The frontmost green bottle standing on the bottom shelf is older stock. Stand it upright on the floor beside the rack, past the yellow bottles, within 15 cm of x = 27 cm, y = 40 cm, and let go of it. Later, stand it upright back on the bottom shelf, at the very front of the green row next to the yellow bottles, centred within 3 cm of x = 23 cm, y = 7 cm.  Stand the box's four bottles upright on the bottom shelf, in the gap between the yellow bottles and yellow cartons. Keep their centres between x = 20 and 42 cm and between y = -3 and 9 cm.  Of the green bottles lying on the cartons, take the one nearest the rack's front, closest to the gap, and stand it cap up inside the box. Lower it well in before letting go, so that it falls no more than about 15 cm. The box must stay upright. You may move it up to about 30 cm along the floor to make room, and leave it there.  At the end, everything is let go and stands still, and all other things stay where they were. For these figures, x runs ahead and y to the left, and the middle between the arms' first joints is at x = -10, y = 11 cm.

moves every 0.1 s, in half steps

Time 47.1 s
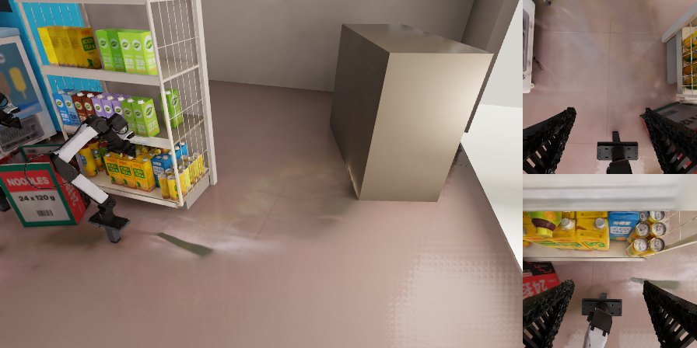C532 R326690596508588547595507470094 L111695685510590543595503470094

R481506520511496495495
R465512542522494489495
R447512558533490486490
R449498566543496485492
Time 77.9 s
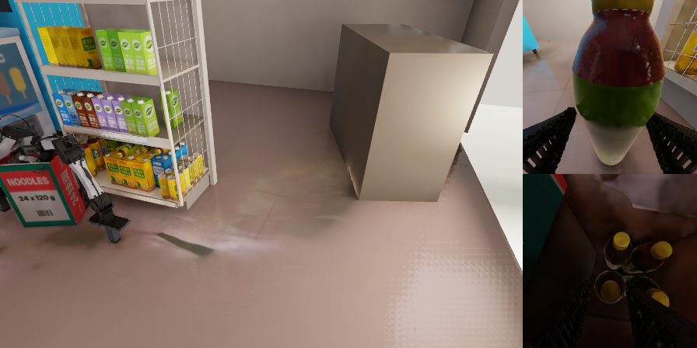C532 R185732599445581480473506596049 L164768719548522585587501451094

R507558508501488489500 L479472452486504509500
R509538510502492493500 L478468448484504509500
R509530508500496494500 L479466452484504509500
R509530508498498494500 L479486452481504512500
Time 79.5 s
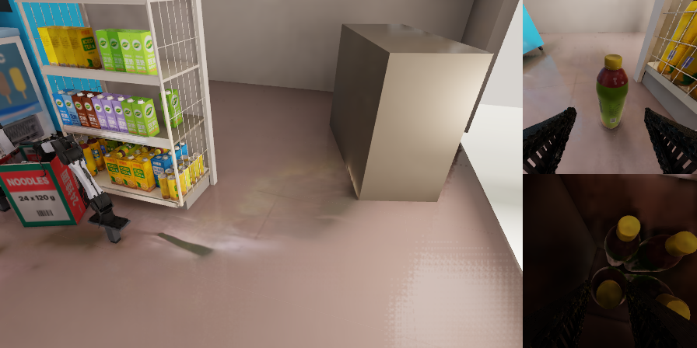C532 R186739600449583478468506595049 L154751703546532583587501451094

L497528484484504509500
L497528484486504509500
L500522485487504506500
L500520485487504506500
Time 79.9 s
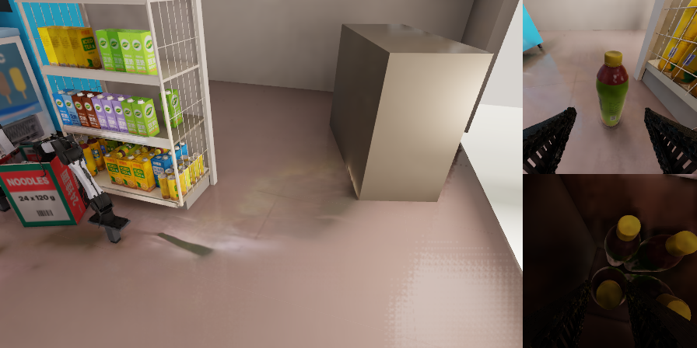C532 R186739600449583478468506595049 L153752702546534582587502451094

R500496500 L500520485487504506500
R500496500 L500520487489504505500
L501522489491504505500
L501518491493504504500
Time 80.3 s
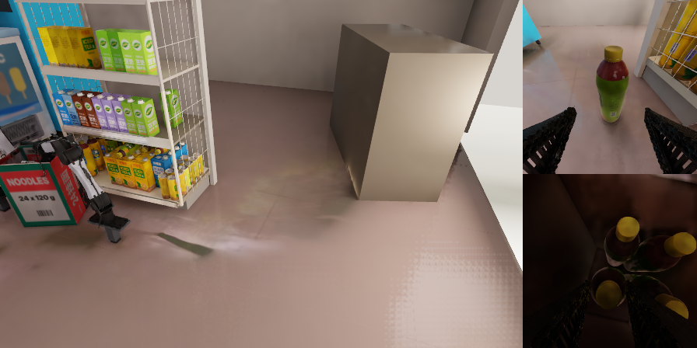C532 R186739600449583478468506595049 L153754701545537581587502451094

L501512496
L503506497
hold
hold
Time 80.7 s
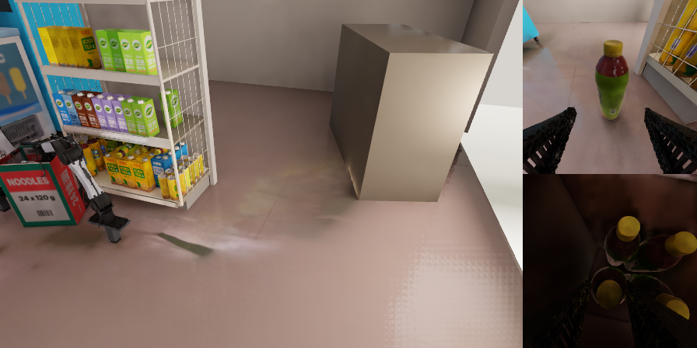C532 R186739600449583478468506595049 L153755700545539580587502450094

hold
hold
hold
hold
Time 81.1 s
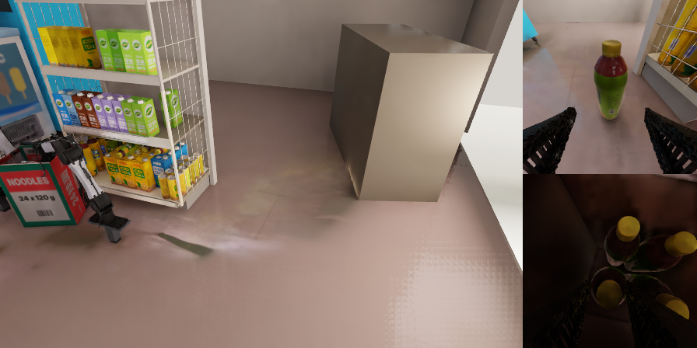C532 R186739600449583478468506595049 L153755700546539580586501450094

hold
R500500500500500500495
R500500500500500500495
R500500500500500500490
R500500500500500500490
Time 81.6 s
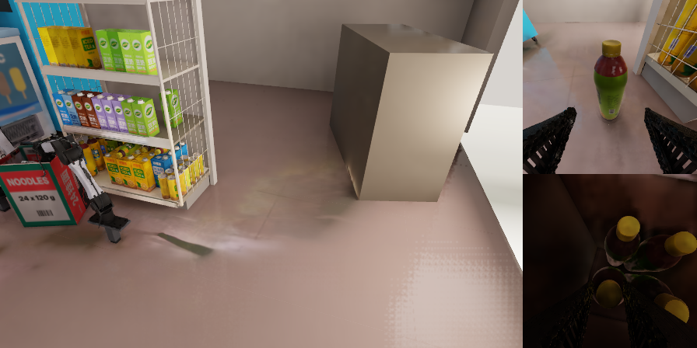C532 R186739600449583478468506595039 L153755700546539580586501450094

R500500500500500500490
R500500500500500500490
R500500500500500500490
R499500498500500500490
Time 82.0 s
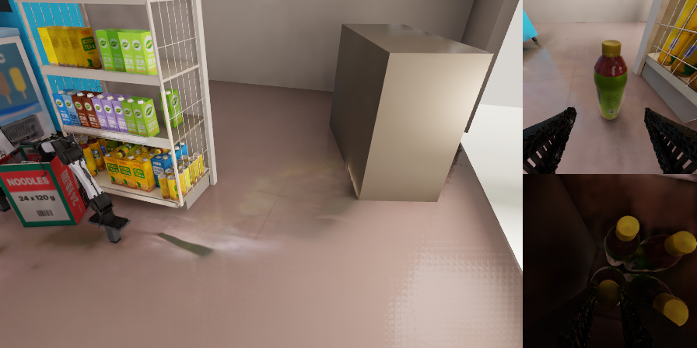C532 R186739600449583478468506595030 L153755700546539580586502450094

R499500498500500500495
R499500498500500500495
R502478493501502502495
R507458488499506502505
R516422483498512507500
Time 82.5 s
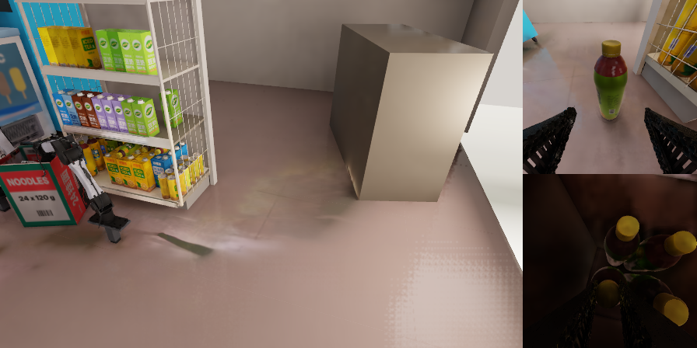C532 R186739600449583478469506595030 L153755700546539580586502450094

R526384482498520513500
R541342485496528522500
R537344484499522525500
R517350486505514530500
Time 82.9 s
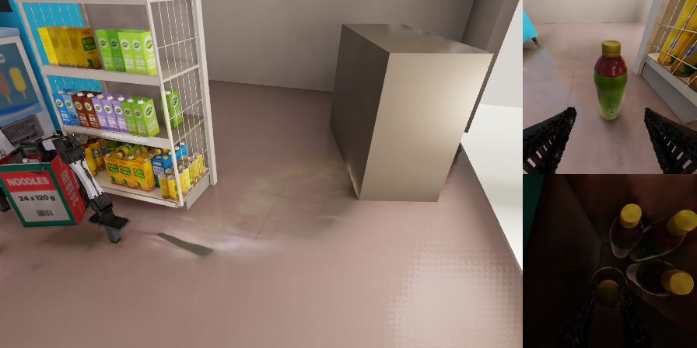C532 R193734597452585478479513597030 L153755700546539580586502450094

R510328499509516543500
R501352504510512541500
R518322505511520549500
R509338503512514546500
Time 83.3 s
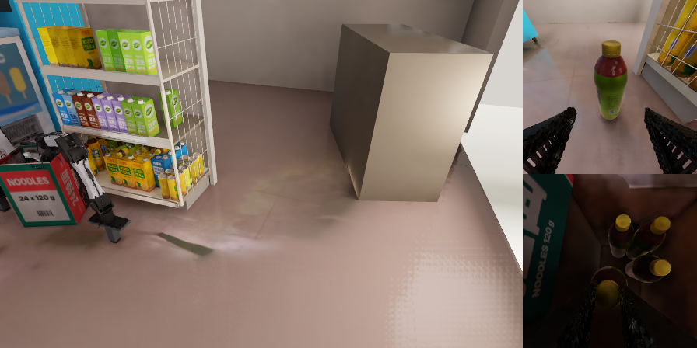C532 R197725598447583482487513598030 L153755700546539580586502450094

R499356498512508545500
R506334498513512550500
R499354498512510546500
R514318498513518557500
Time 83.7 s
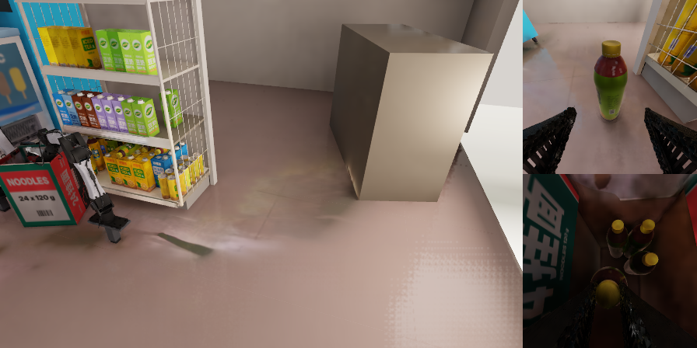C532 R200718598443581486494513599030 L153755700546539580586502450094

R504326499515512556500
R495344497516506552500
R502324499518510559500
R495344497516508554500
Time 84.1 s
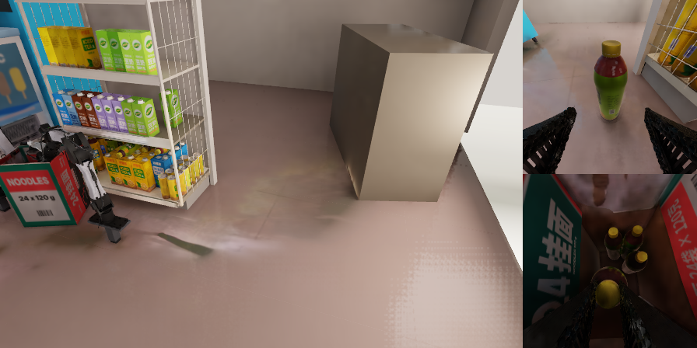C532 R204710599438578490501513599030 L153755700546539580586502450094

R493350496518504553500
R493318498521510562500
R489332499523506560500
R487342500522504558500
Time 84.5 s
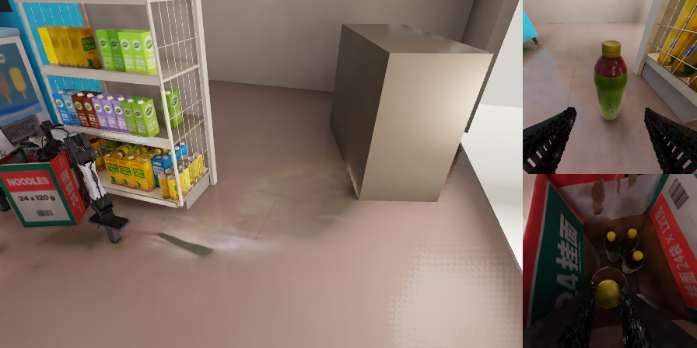C532 R206704599434575494507514599030 L153755700546539580586502450094

R482356501525500555500
R487328504526508565500
R487332504528506563500
R486332502527504561500
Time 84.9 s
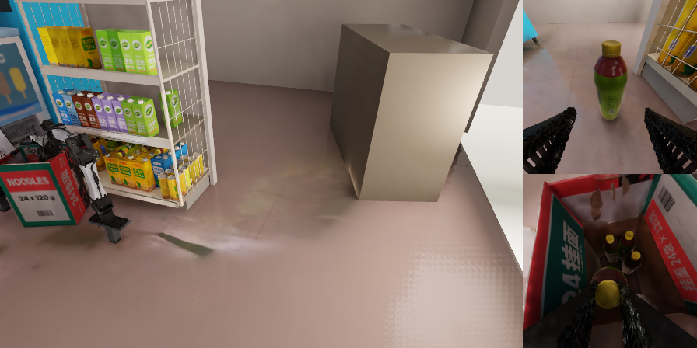C532 R208701599431572496511516598030 L153755700546539580586502450094

R480338504531500560500
R478350505530498556500
R476356505529496554500
R478356505531496553500
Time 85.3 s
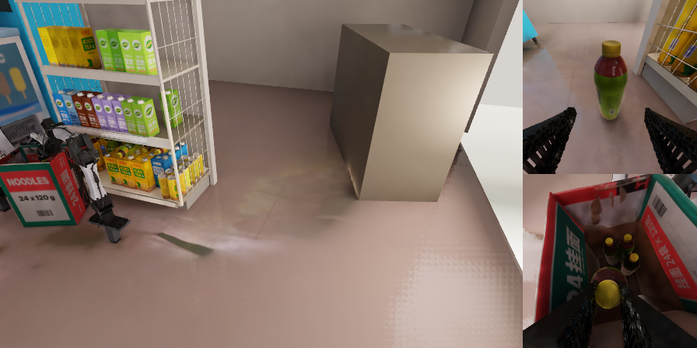C532 R208699599429570498512515598030 L153755700546539580586502450094

R481324508533504565500
R481334508531504561500
R483322514531512568500
R484324522532518570500
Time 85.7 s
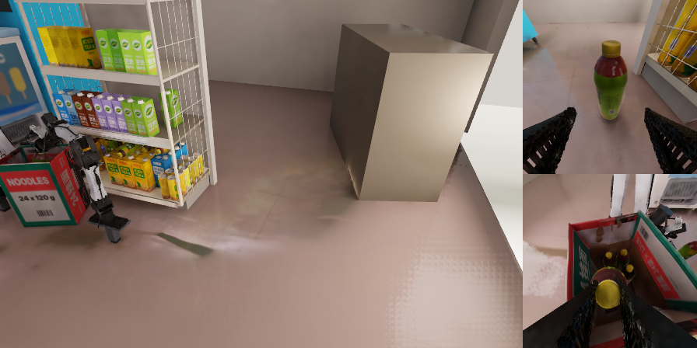C532 R209685598419558504514513598030 L153755700546539580586502450094

R480356525528516558500
R484344530531520561500
R488326537537526566500
R490338535538524562500
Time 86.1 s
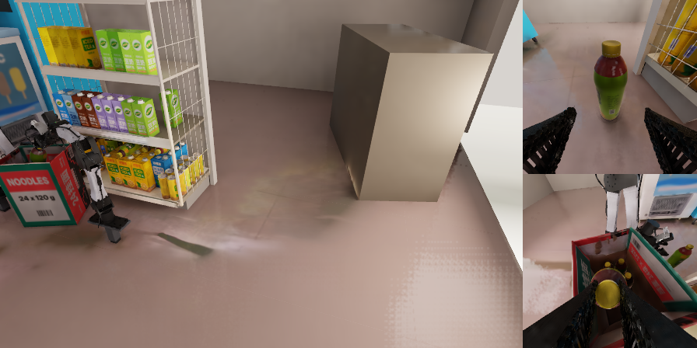C532 R209679599414549511520515597030 L153755700546539580586502450094

R491348532540518555500
R498330534542522562500
R495344531540518557500
R496350526539518553500
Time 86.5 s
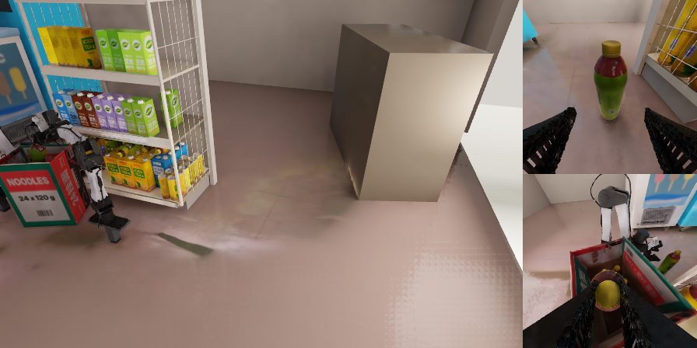C532 R210674601411542517525514596030 L153755700546539580586502450094

R503324529544522562500
R504332526543520558500
R503338522542518556500
R501348516541514550500
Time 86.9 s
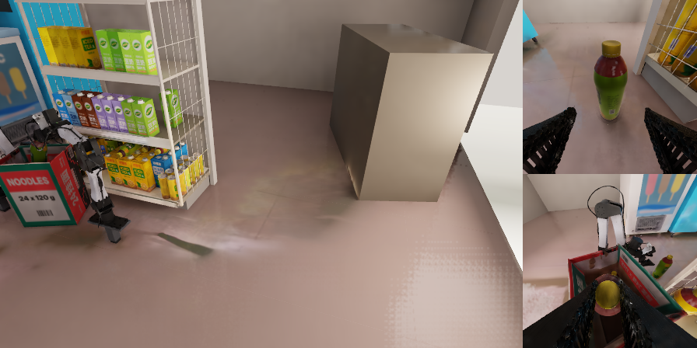C532 R210669602410537522528513595030 L153755700546539580586502450094

R506326521544520560500
R506332519543520558500
R507336517542518556500
R508344512541514552500
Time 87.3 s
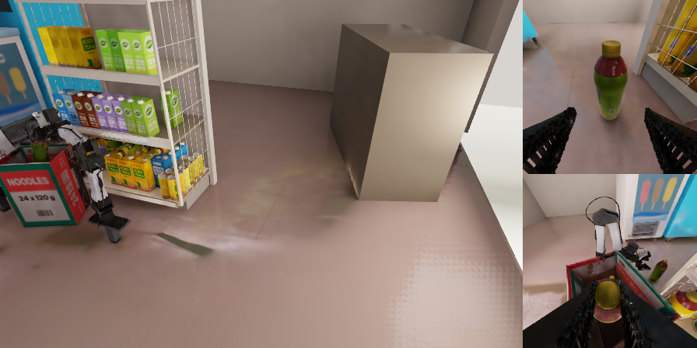C532 R210666604409532526531512594030 L153755700546539580586502450094

R507354510538512549500
R513328515543520558500
R513330515543520558500
R513336515542518556500
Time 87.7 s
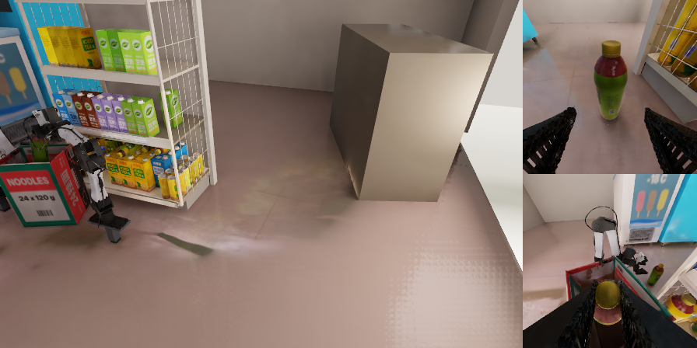C532 R210661604408526530533510594030 L153755700546539580586502450094

R512352513539516551500
R515334516540522557500
R514346517537520553500
R515352514537518551500
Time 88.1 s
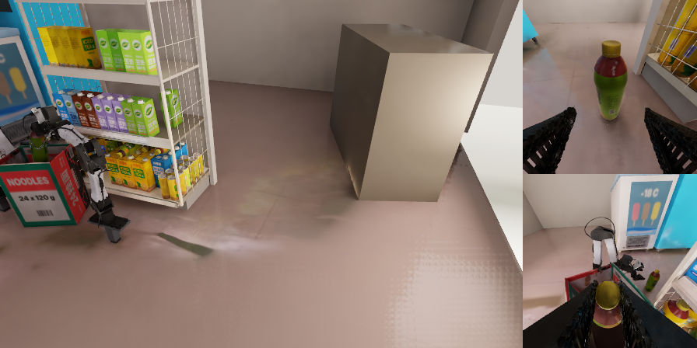C532 R210657604408520533535508593030 L153755700546539580586502450094

R527328519542524560500
R526334517541522559500
R527338513540520557500
R525350507537516551500
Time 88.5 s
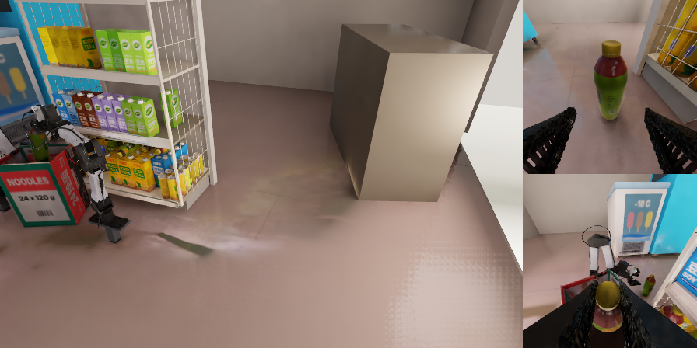C532 R211653606408514538539507592030 L153755700546539580586502450094

R535330510542522560500
R534338508540522557500
R533342506538520555500
R533352505537518551500
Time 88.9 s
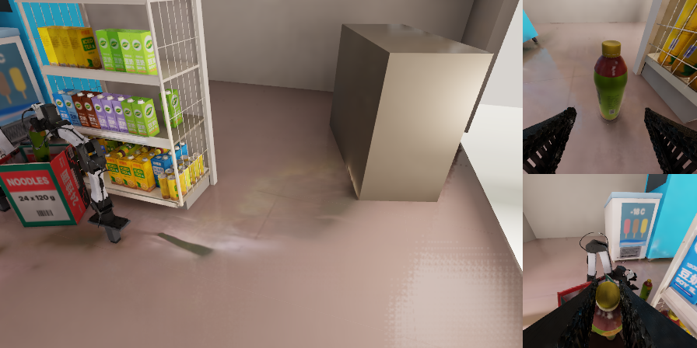C532 R211649607409509541541505591030 L153755700546539580586502450094

R550338507542524560500
R550342506541524559500
R549344504540522557500
R544348499537518553500
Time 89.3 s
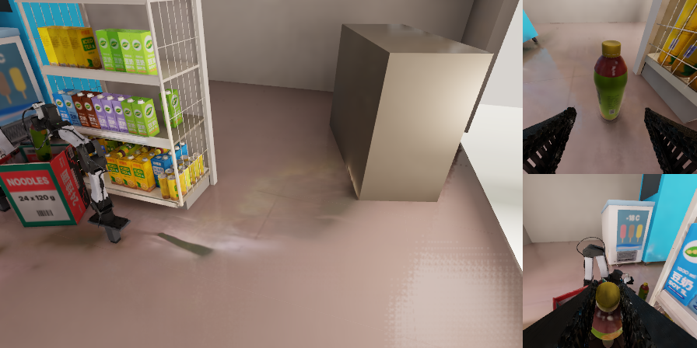C532 R212647608410503544544504590030 L153755700546539580586502450094

R541356498536516550500
R557342503541524559500
R557346503540524557500
R553350502537522553500
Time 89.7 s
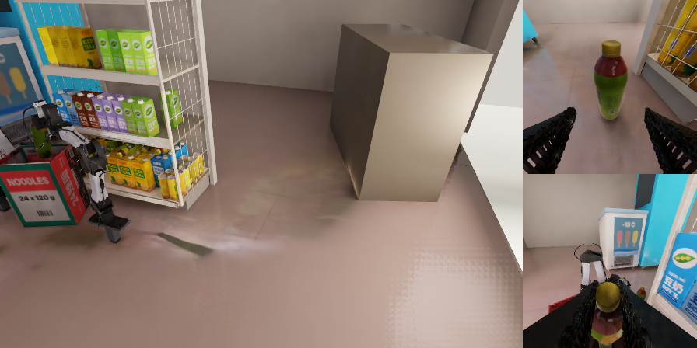C532 R214643609412497548548503588030 L153755700546539580586502450094

R546360499536518550500
R564366503539522553500
R581370506544528555500
R577374506542526554500
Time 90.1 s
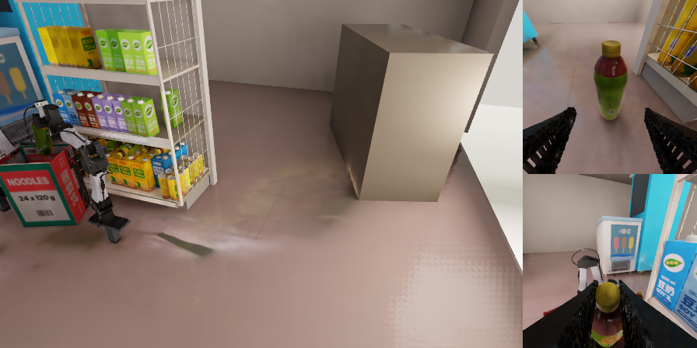C532 R216641610414490551551502586030 L153755700546539580586502450094

R568370502539524551500
R570366504541524550500
R578374503541526552500
R585388503542528550500
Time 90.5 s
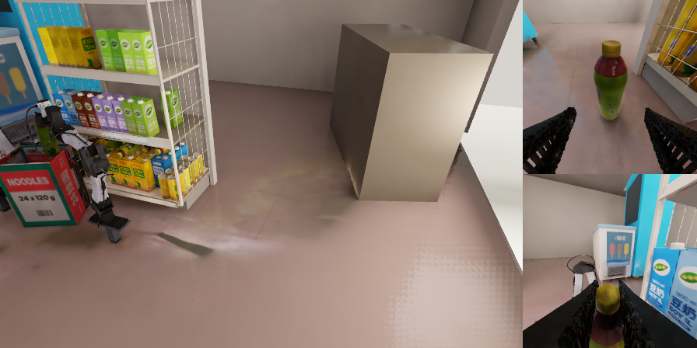C532 R220639611418482554555501584030 L153755700546539580586502450094

R585394505540528548500
R578396503539526545500
R573396500536524543500
R570396497536522543500
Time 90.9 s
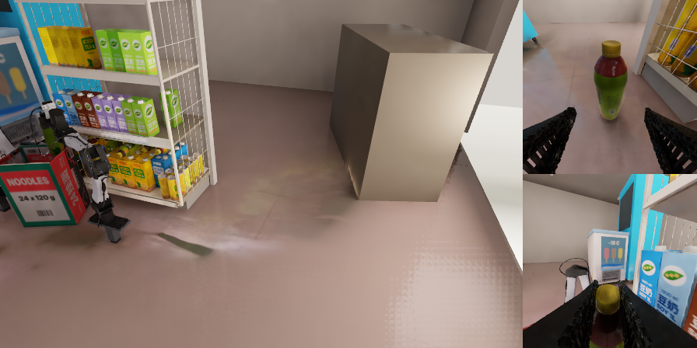C532 R224639613422476558559500580030 L153755700546539580586502450094

R572398495536522543500
R572402495536522541500
R569404493535522539500
R565402493535520537500
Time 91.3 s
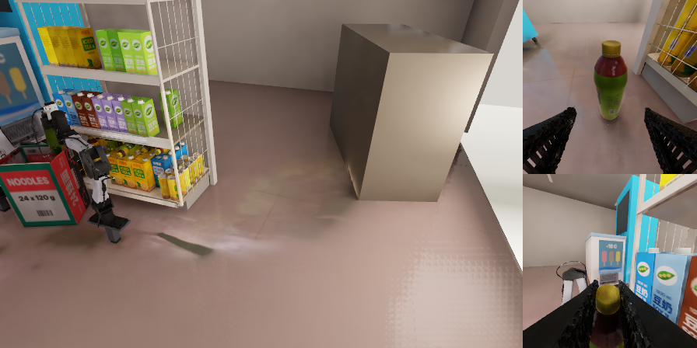C532 R226639613424472559561500579029 L153755700546539580586502450094

R561402494532518536500
R558404492531518534500
R556406493530518535500
R553408490529516533500
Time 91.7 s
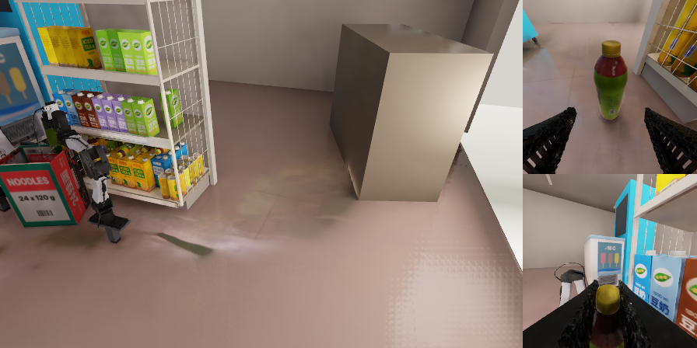C532 R227638614426470560563499578029 L153755700546539580586502450094

R553410490529516533500
R551412489528514531500
R546418486526512530500
R536426483523506526500
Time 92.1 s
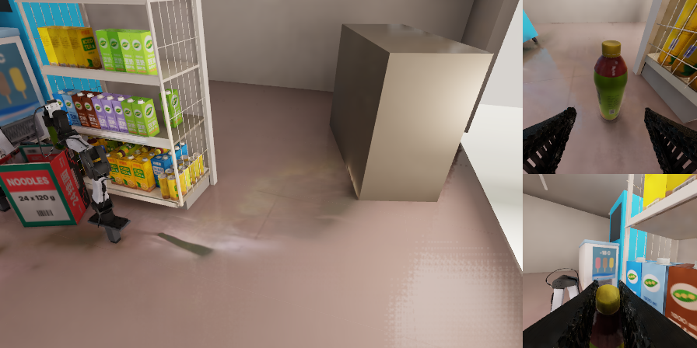C532 R231634615431463563568499573029 L153755700546539580586502450094

R526438482520502523500
R515452481516496518500
R508462485513496515500
R505474488509496510500
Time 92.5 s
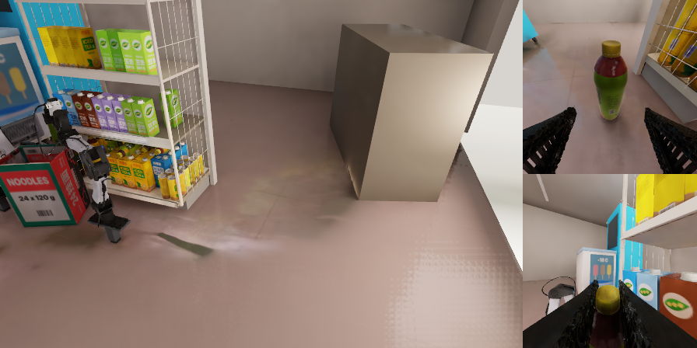C532 R234629614435456562569499572029 L153755700546539580586502450094

R501480491507496508500
R500484492504496507500
R500486494504496505500
R500488494504496505500
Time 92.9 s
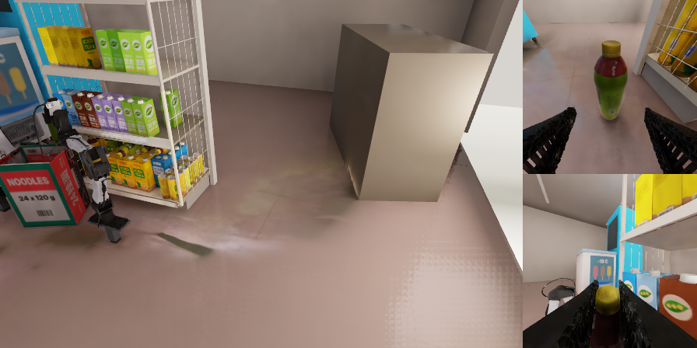C532 R234629613435455561569499572029 L153755700546539580586502450094

R500488494504496505500
R500488494504496505500
R500488494504498505500
R501488496504498505500
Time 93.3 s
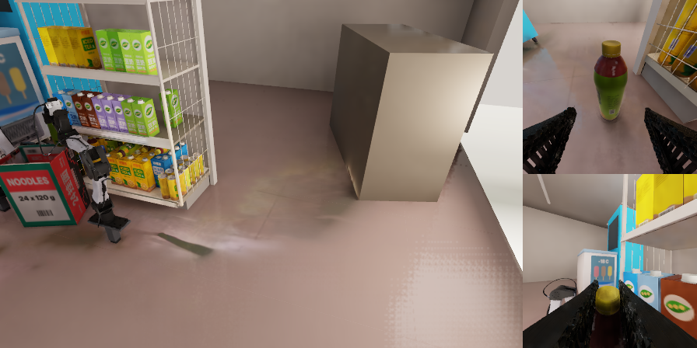C532 R234629613435455561568499573029 L153755700546539580586502450094

R503488495504500505500
R503488495504500505500
R503488497504500505500
R504488499504500505500
R521506502506506506500
R535524506509510508500
R549536508508514506500
R561534508505518503500
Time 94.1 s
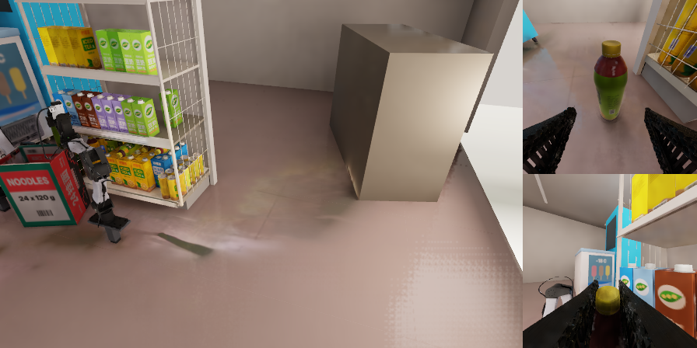C532 R236634615437454563571499571029 L153755700546539580586502450094

R574508496506520505500
R584502493505522503500
R594502494502526499500
R601504496499530496500
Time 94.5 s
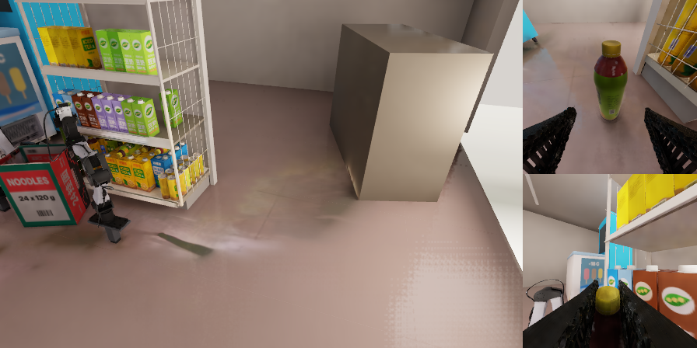C532 R249633614445449566577500564029 L153755700546539580586502450094

R589510498496530493500
R553550515488532489500
R517590535478534484500
R496604547476530482500
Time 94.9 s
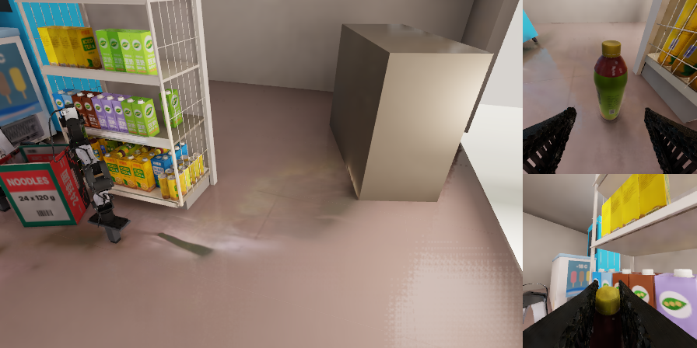C532 R259634612455449573585500553029 L153755700546539580586502450094

R472610551476524482500
R460598548481520485500
R450596547484518488500
R461574535491514490500
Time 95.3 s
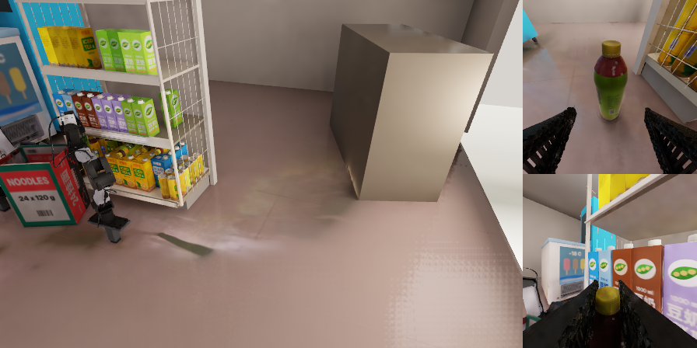C532 R253648618457460581588500547029 L153755700546539580586502450094

R470572532491516492500
R478568530494520495500
R474574531496520495500
R477566526496516495500
